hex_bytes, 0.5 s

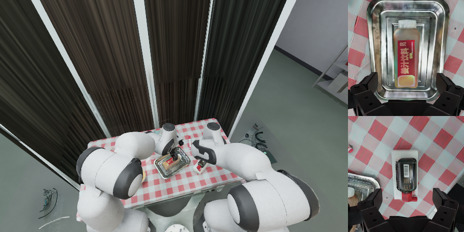R 198 945 497, -1 100 0, 73 0 -68, 72. L -37 986 528, 0 100 0, 57 0 -82, 82. Camera 1115, -1 73 68, 100 1 0

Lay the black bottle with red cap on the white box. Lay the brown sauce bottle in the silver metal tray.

done
